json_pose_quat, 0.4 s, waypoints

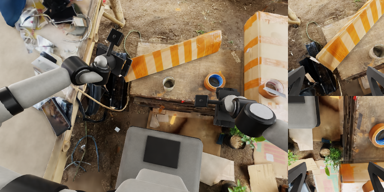R 305 -179 293, 1 -1 -100, 100 1 1, 89. L 435 230 365, 64 -15 -75, -33 -94 -9, 89. Camera 162 28 919, 23 14 -96, 19 -98 -10
{"right": {"position": [0.305, -0.179, 0.293], "rotation": [0.007, 0.702, 0.712, 0.003], "gripper": 0.089}, "left": {"position": [0.435, 0.230, 0.365], "rotation": [0.016, 0.919, -0.175, 0.353], "gripper": 0.089}}

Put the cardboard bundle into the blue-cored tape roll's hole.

{"left": {"position": [0.483, 0.382, 0.380], "rotation": [-0.045, 0.898, 0.029, 0.436], "gripper": 0.090}}
